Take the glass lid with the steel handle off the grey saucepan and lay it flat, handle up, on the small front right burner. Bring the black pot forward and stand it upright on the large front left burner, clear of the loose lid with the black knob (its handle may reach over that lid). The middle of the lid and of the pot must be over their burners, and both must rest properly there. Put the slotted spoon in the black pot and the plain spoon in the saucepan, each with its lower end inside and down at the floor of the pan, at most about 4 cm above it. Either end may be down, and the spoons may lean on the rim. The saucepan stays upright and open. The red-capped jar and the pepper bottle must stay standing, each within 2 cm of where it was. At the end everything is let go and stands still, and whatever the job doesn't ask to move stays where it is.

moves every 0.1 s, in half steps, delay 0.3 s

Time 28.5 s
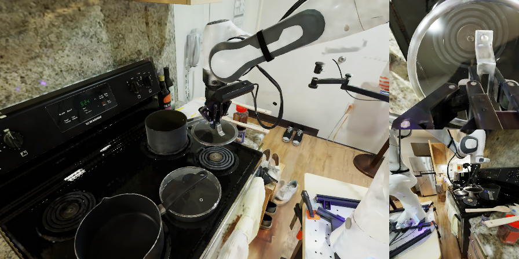C535 R519617415504600500419503442018e606510346

R502544494498502506490
R500534497498502506490
R498530499498502506490
R498528499498502506490
R498522499498502506490
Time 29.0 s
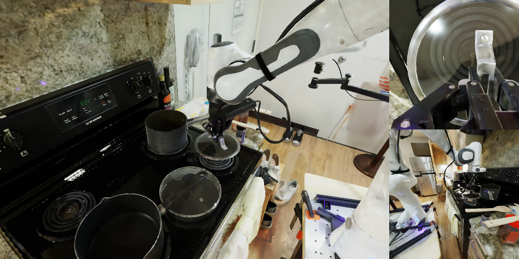C535 R520628414503600500419503442018e604511348

R498516499
R498512499
R500510500
R500510500
R500508500
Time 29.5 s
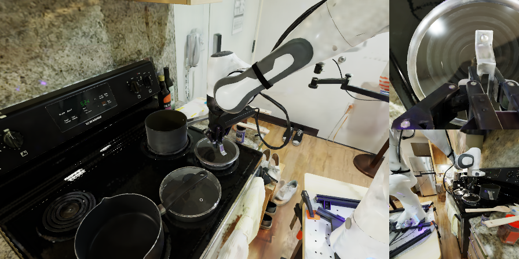C535 R520634413503600500419503442018e602511349

R501504498
R500498500
R500494500
R500490500
R500490500
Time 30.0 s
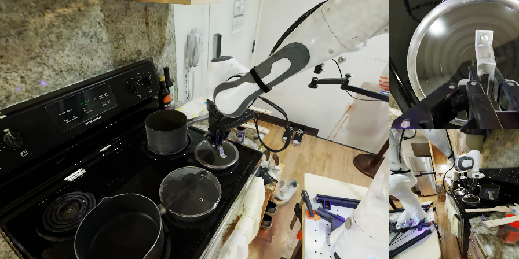C535 R520637413503600500419502442018e601512350

R500490500
R501490498
R501490498
R501490496
R501492496
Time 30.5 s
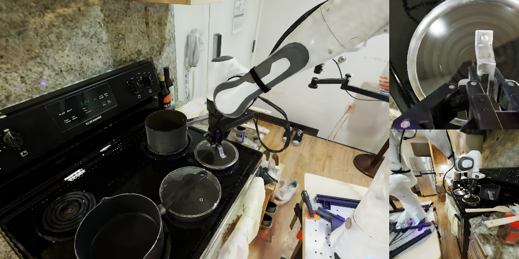C535 R520637414501600499418501442018e601512350

R504496495
R504498495
R504500495
hold
hold
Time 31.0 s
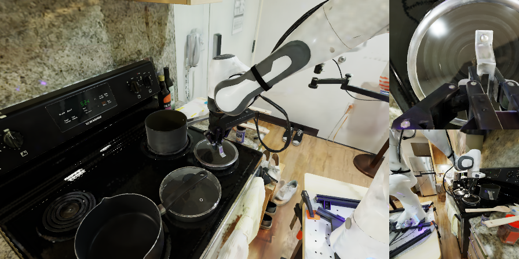C535 R520636414500600500418500442018e602512350

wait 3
R497506500
R497512500
R497516500
R497522500
R493526502
R493526502
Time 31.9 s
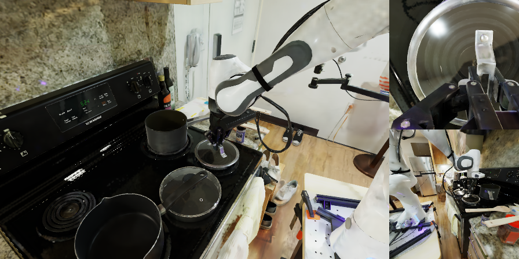C535 R521636413501600499418500442018e602512350

R492528503
R492530503
R490528505
R490530505
R500500500
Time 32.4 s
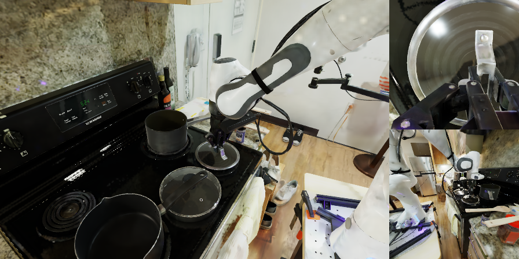C535 R521639413501600499418500443018e602512350

hold
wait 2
R500500500500500500534
R500500500500500500534
R500500500500500500533
R501504498500500500524
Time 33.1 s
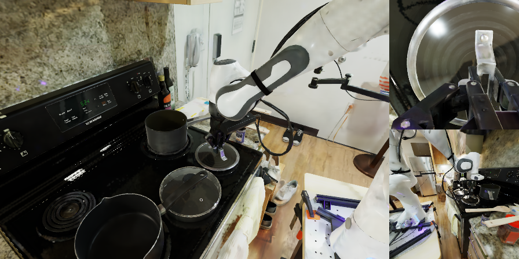C535 R521639413500600499418500443024e601512350

R503508497498500499514
R503510497498500499505
R501508498
R500506500
R499504502
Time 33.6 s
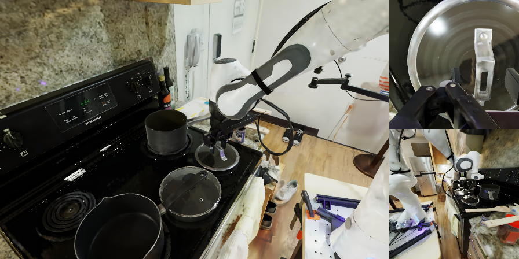C535 R521639413500600500418500442052e602512350

R499504502
R497504503
R497504503
R497502503
R497476503
R497450503
R513414519502498501500
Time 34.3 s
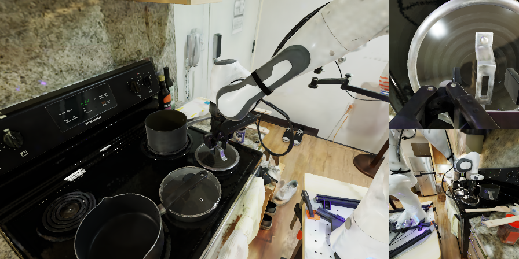C535 R522639412500600499418500442052e602512350

R532382530502496501500
R555390547503492503500
R571412556505492504500
R578438556505490504500
R581460556505490504500
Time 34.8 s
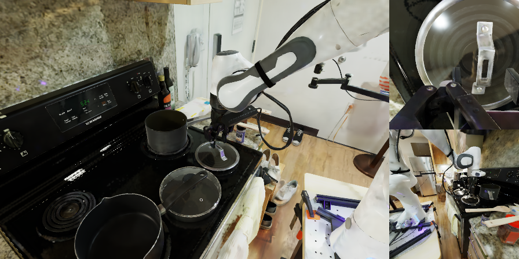C535 R523628417498600501419499441052e606510348

R582470552503490503500
R580474551505490504500
R579472552505490504500
R578470554506490505500
R577470555508488507500
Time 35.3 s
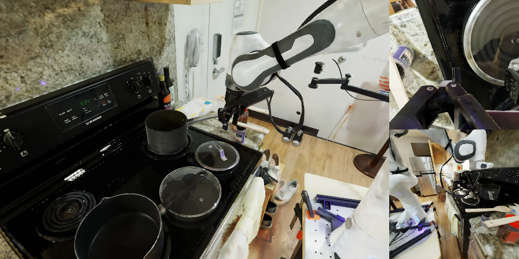C535 R537620431495600505424499435052e613509345

R574470555508488507500
R572472557509488508500
R571472558509490508500
R570472560509490508500
R570472560509490508500
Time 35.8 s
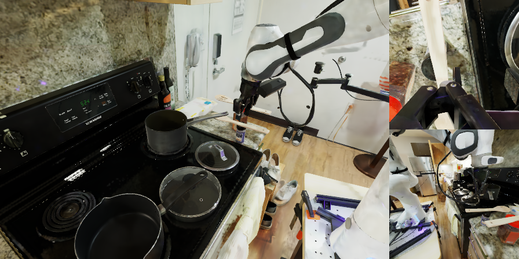C535 R550616442492599507428499431052e617508344

R568470561509488508500
R566468565509488508500
R565466569509488508500
R560468568508490507500
R544474553506492505500
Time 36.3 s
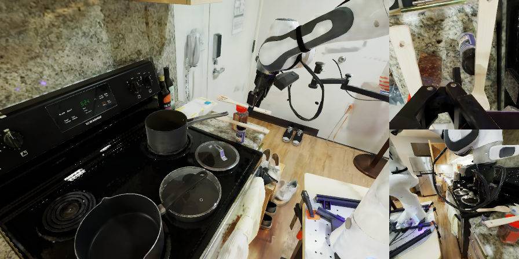C535 R563612453487599511433499426052e620508345

R536480547505494504500
R527484542504494501500
R526486541504494501500
R526488538
R521490534
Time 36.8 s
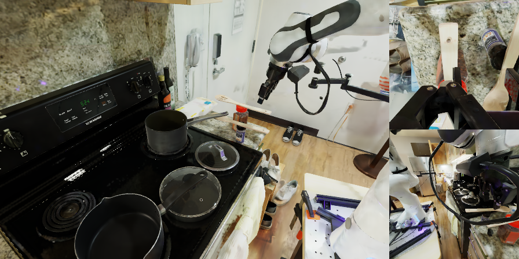C535 R573608462482597513437499423052e622508345

R519490530502498501500
R515490526
R515490526502496501500
R515490523
R515492523
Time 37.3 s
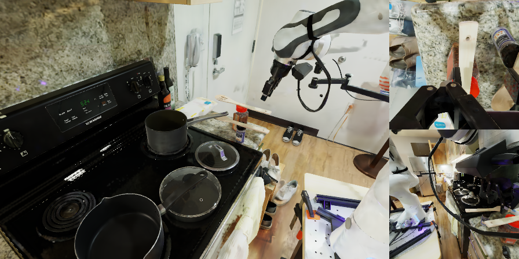C535 R577607466481597515438500421052e621508347

R510492519
R507494514
R504494511
R502494510
R503494508
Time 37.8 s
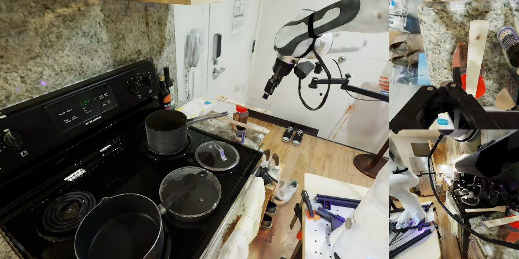C535 R579606469480597516439500420052e621509348

R502494507
R503496505
hold
hold
hold
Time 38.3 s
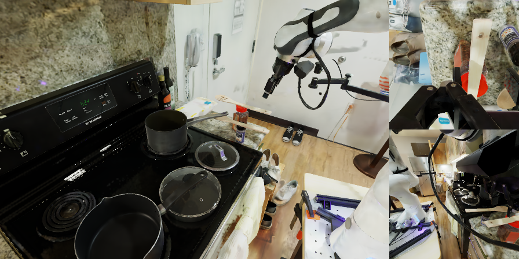C535 R579606470480597516439500420052e621509348

hold
hold
hold
R493518502
R486538504
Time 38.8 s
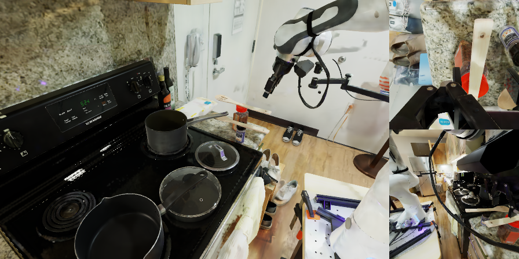C535 R579606470480597514440499420052e619509350

R478564507
R474578512500500497500
R470580514
R474560512
R477548512506502500500
R480538511506502500500
R482532511507500501500
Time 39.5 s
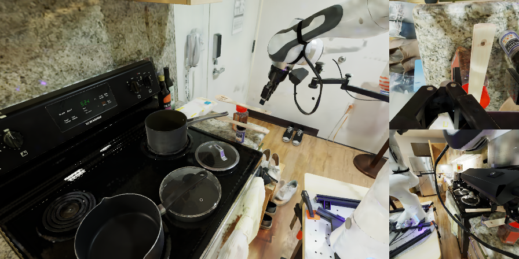C535 R576617471481598511440498420052e616510355

R484530510507500501500
R485526508507500501500
R485524505506500500500
R485522505506500500500
R485522505506500500500
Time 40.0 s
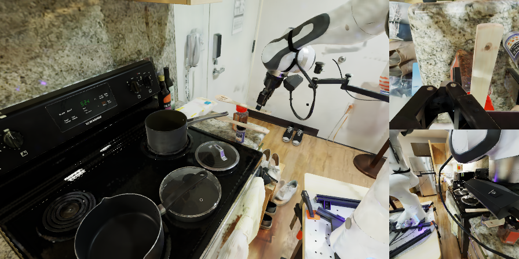C535 R574624472482598511439498420052e612512359

R485520508507502501500
R488516508507502501500
R489510506507500501500
R490504505507500501500
R490502505507500501500
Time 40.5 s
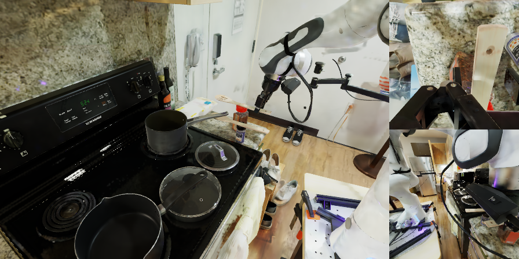C535 R573627472482598511439498421052e611513360

R490500505507500501500
R492500503506500500500
R492502501
R497504497
R500504497
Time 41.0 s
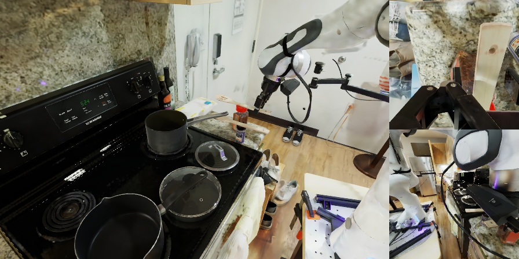C535 R572627473482598513440499420052e610513361

R502502494
R503500497
hold
hold
hold
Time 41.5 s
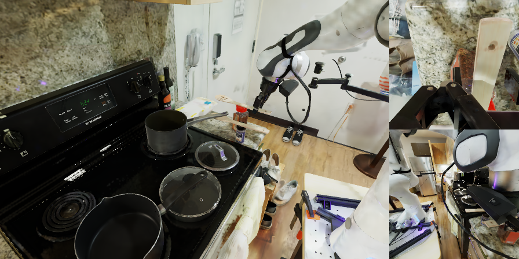C535 R572628473482597513440500420052e610513361

hold
hold
hold
hold
hold
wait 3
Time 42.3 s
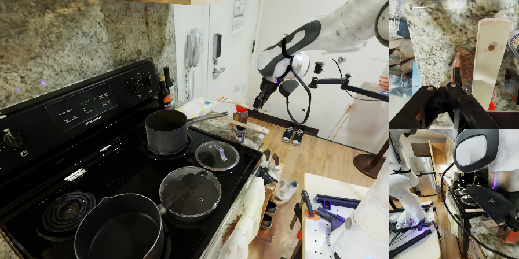C535 R572628473482597514439500421052e610513361

hold
hold
hold
R501502496500500500460
R500502497500500500460
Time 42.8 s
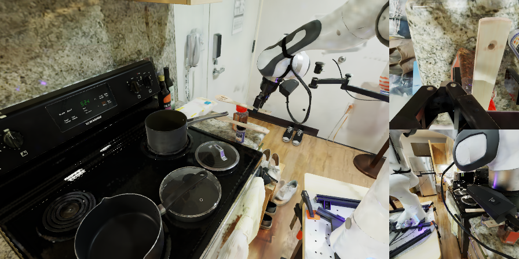C535 R572627473482597514439500421052e610513361

R500502497500500500460
R500500500500500500462
R500500500500500500472
R500500500500500500477
R500500500500500500477
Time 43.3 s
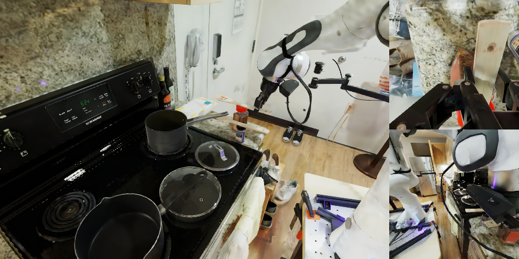C535 R572628473482597514439500421024e610513360

R500500500500500500477
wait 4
R500474500
R500448500
R490410481
R482382463
R470396440496498499490
R461422422
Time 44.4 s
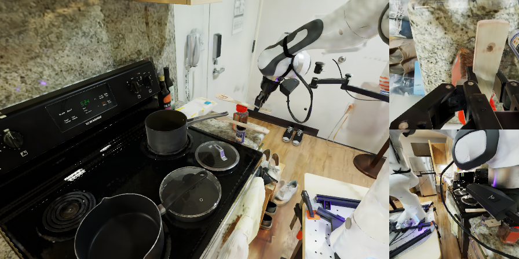C535 R572624473483597515439501421023e612512357

R459454412494498498490
R472484431494498498490
R475496428495498496490
R474500425495498496490
R468498414494498495490
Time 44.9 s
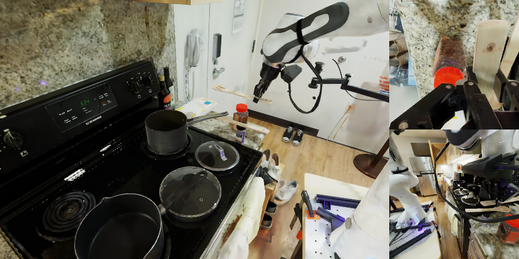C535 R565609461483598514440501420023e619509347

R475496431
R473494427
R474492425495498496490
R469494413495498496490
R476494432
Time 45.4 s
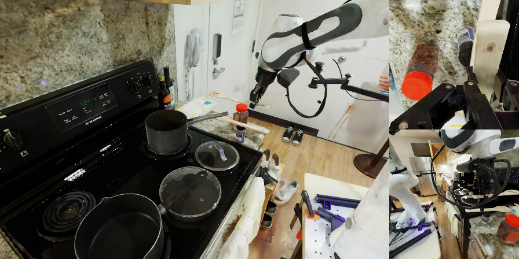C535 R558609448485598512441501419023e623508340

R475494428495498496490
R474492425495498496490
R470492416494498495490
R477494435
R475494431
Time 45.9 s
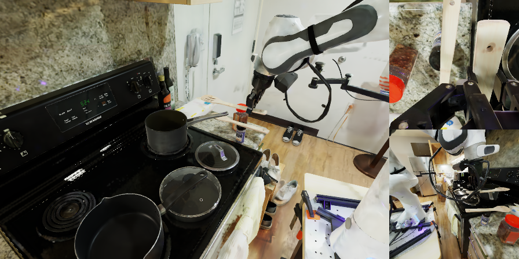C535 R553608436487599511442502418023e626507335

R475494428495500496490
R468494417495498493490
R477494435497498495490
R475492431497498495490
R475492428495500496490
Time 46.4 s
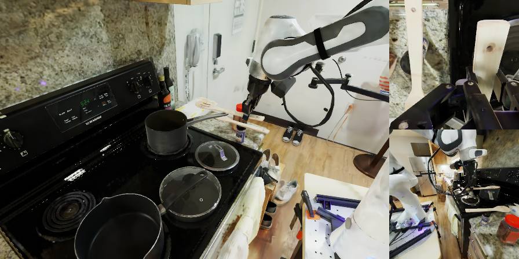C535 R546608422489599510443502418023e629508330

R470492419494500495490
R475492437495500496490
R474492433495498496490
R472494428495498496490
R465494418494498495490
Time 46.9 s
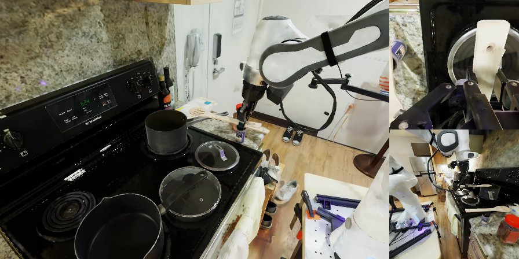C535 R539607408491599509444503417023e631508326

R471494433493500496490
R469492429493500496490
R467492424493500496490
R461492414491498498490
R468492427491498498490
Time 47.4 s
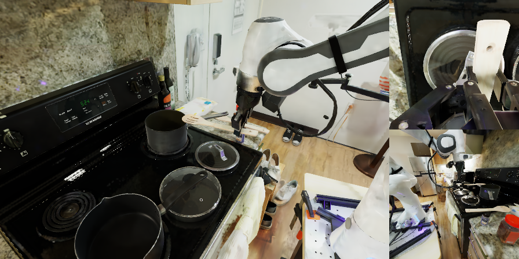C535 R534607397494599509445504416023e633509324

R465492425491500498490
R463492421490500497490
R456490410489500498490
R463490426489500498490
R459486425489500498490
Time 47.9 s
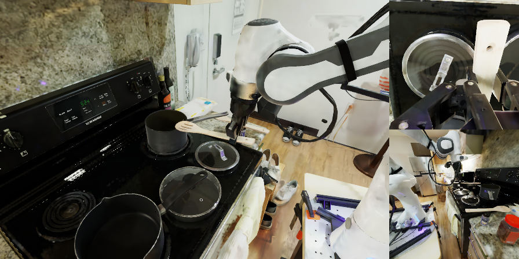C535 R529607385496599510446506416023e633509322

R457484421488500495490
R451484410488498495490
R458486427488498495490
R452490424488498495490
R450492420487500494490
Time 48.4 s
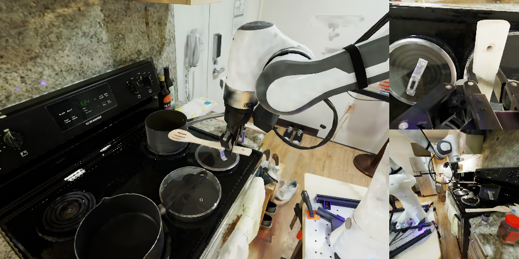C535 R524606372497600509447506415023e633509322

R443492409485500493490
R450494426487500494490
R450492423487500494490
R448492419485500493490
R443492406485498493490
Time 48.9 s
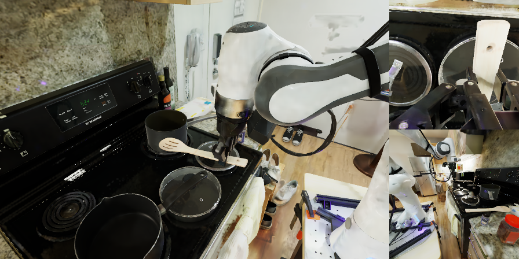C535 R517605359498600509448506415023e631509322

R452492421485498493490
R451494419485498493490
R450492414485500493490
R445492405484500491490
R453492420485500493490
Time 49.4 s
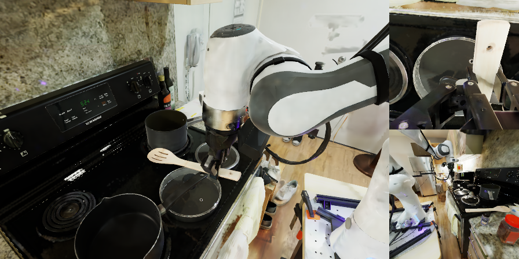C535 R511604346500600508450506414023e626508323

R453492417485500493490
R450492414485500490490
R446492403485498490490
R454494421487498491490
R453494420488498490490
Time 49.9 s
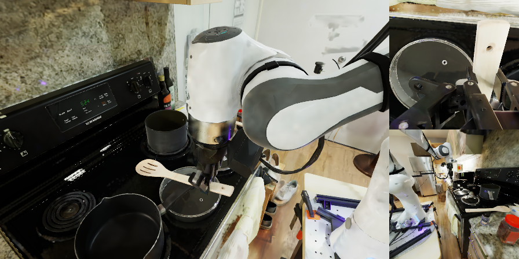C535 R504604333501600506450505414023e620508325

R451494419488498490490
R448492413488498490490
R453492428491498489490
R457494437492498491490
R461494448492498491490
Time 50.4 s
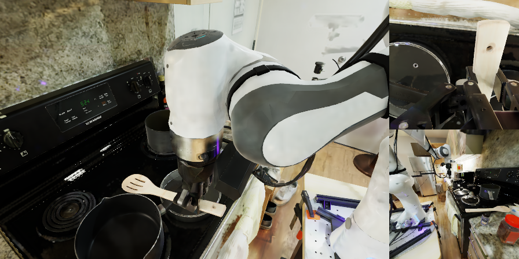C535 R498603320502600503451503413023e614508327

R464496450492498491490
R468496457492500491490
R472496462495500490490
R475496468495500490490
R478494470494498492490
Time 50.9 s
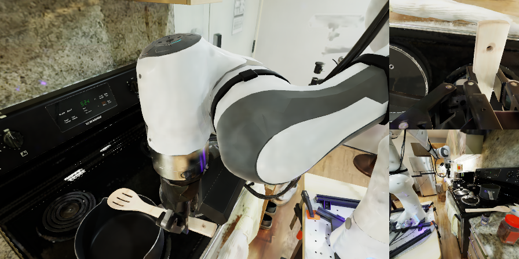C535 R493603311504600501452503412023e607509328

R478494473494498492490
R480494475494498492490
R480496475494498492490
R483496480494500492490
R485496484495500493490
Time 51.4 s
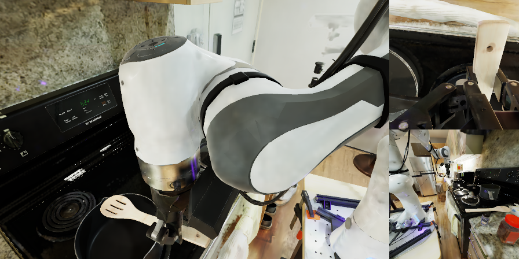C535 R491602307505600501452503412023e603510329

R488496490495500493490
R489496491495498493490
R492496491495498493490
R492496491495498493490
R491498492497498495490
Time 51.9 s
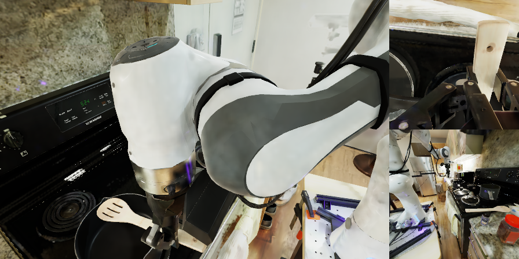C535 R490602305505600500452503412023e601510330

R491500495
R495500496
hold
hold
hold
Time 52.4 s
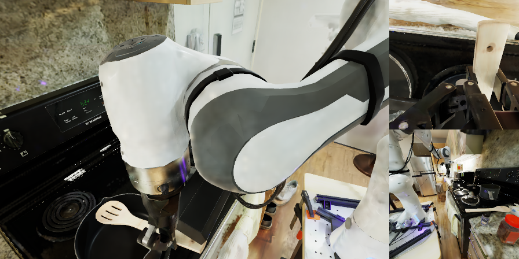C535 R489602304508600498452502412023e599511331

hold
R503498503
R503498503
R503498503
R503498503
R503498503
R503498503
R503500503
R503502503
R503502503
R503504503
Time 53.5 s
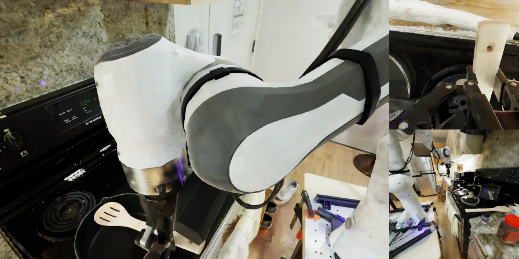C535 R489602304508600499453503412023e598511331

R503504503
R503504503
hold
hold
hold
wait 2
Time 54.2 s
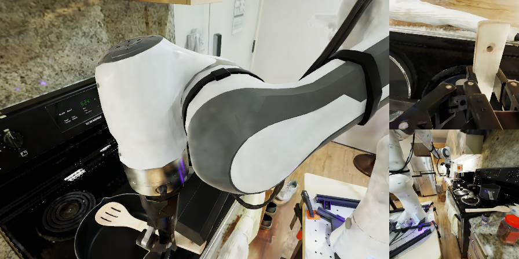C535 R489602304508600499453503412023e598511331

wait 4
R489516504497500497490
R482532508495500493490
R470554514492500488490
R461566514490500484490
R453568512490498484490
R455548503492498488490
R457538500491498489490
R463528497492498491490
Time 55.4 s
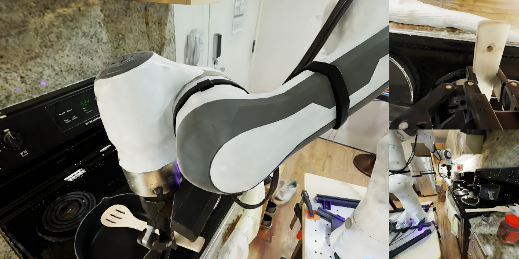C535 R487611308515599497453504412023e593513334

R467524498494500489490
R472522499495500490490
R474520499495500490490
R477518499495498490490
R480518499496498489490
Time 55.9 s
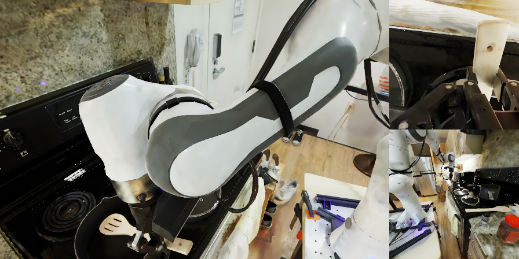C535 R483617309518598493453503412023e584517337

R480516499498498490490
R481514497497498492490
R484510497498500493490
R488506495498500493490
R490502494500500494490
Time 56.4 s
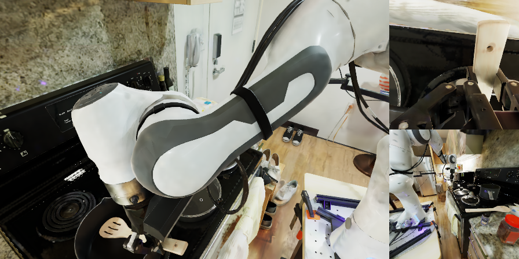C535 R481620310521598492453503412023e581519339

R491500495
R491500495
R492500493
R492502493
R492504493
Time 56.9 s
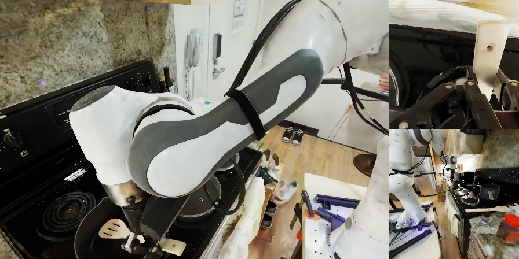C535 R481620310522597492453503412023e579520339

R495504496
hold
hold
hold
hold
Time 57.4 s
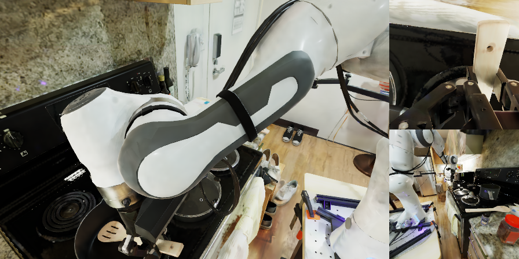C535 R479621309523597491454503411023e577522339

hold
hold
hold
hold
hold
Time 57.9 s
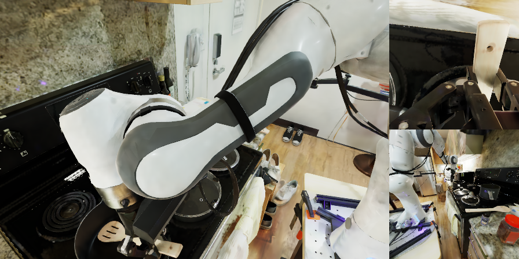C535 R479620309523597491453503412023e577522339

hold
hold
hold
hold
hold
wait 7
